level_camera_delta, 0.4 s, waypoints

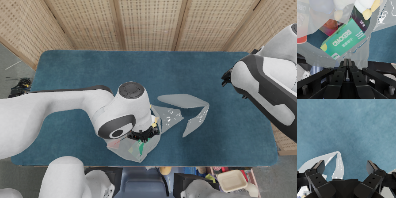R 363 610 271, 0 100 0, 81 0 -59, 85. L -11 710 82, 10 95 -29, 98 -5 17, 2. Camera 881, 1 94 35, 100 -1 0

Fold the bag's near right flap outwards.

R500500500 L557534456519498515498
